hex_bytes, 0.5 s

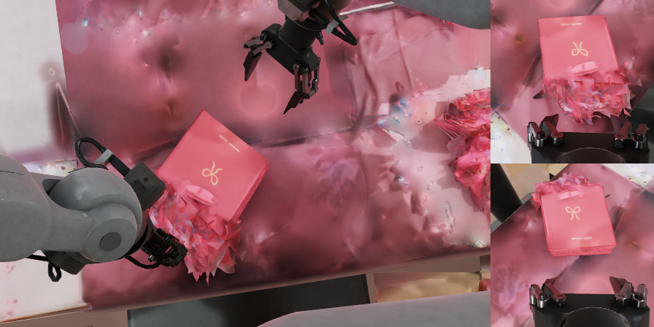R 34 971 350, -30 89 -34, -74 1 67, 81. L -125 953 137, 12 98 13, 74 0 -67, 81. Camera 1076, 0 97 24, 100 0 0

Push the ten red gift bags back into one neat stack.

done
